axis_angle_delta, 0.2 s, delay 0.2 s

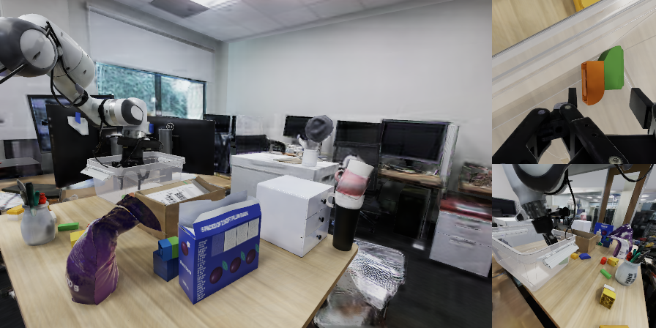R 597 270 57, -25 -24 -94, -89 44 13, 56. Camera 143 -584 359, 80 56 -21, 59 -81 6

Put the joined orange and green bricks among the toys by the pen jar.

position: -1.3 -1.1 -3.2; rotation: -0.28 0.19 -0.94 0.5
